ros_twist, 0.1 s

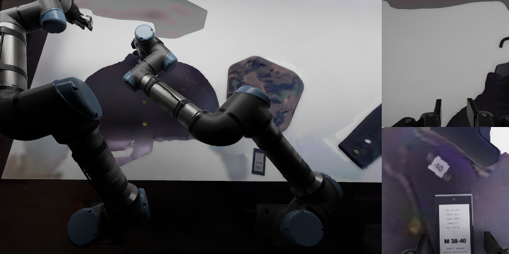R 736 222 28, 16 10 -98, 53 -85 0, 69. L 827 486 224, 30 -7 -95, -23 -97 0, 34. Camera 64 5 978, 35 1 -94, 1 -100 0

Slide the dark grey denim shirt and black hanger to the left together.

right_twist: {linear: {x: -0.008, y: -0.006, z: 0.059}, angular: {x: -0.02, y: 0.07, z: -0.12}}
right_gripper: {position: 0.070}
left_twist: {linear: {x: 0.000, y: 0.000, z: 0.000}, angular: {x: 0.00, y: 0.00, z: 0.00}}
left_gripper: {position: 0.034}
